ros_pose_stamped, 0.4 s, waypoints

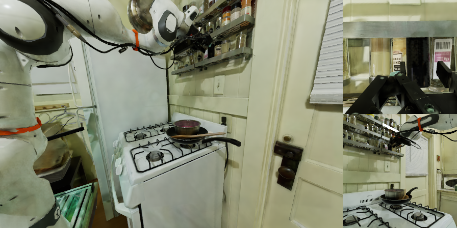R 782 120 551, 92 11 -38, -12 99 0, 49. Camera 304 -420 327, 39 90 -21, 91 -41 -5
pose: {position: {x: 0.7822, y: 0.1201, z: 0.5511}, orientation: {x: -0.051, y: 0.830, z: 0.034, w: 0.554}}
gripper: {position: 0.0486}

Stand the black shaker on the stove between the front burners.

pose: {position: {x: 0.8039, y: 0.1226, z: 0.5495}, orientation: {x: -0.052, y: 0.828, z: 0.034, w: 0.558}}
gripper: {position: 0.0490}
